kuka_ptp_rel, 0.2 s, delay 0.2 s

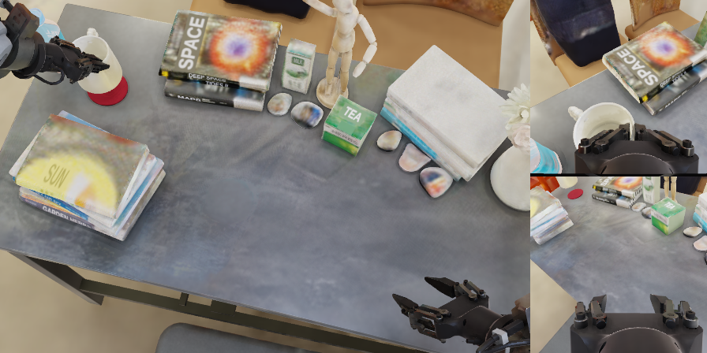R joints 35 -16 -92 132 72 -34 -12, 334 -216 206, 41 52 -75, 62 -76 -19, 64. L joints 146 42 -71 -54 -89 10 33, 661 403 136, 49 -36 -79, -58 -82 0, 8. Camera 118 -30 1077, 37 8 -92, 21 -98 0

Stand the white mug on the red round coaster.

R: PTP_REL {A1 0.05, A2 4.16, A3 -1.05, A4 -1.60, A5 4.07, A6 1.15, A7 0.96}
R: GRIP(58.6)
L: PTP_REL {A1 2.13, A2 0.97, A3 -0.44, A4 2.06, A5 -0.46, A6 -0.86, A7 0.27}
L: GRIP(0.0)
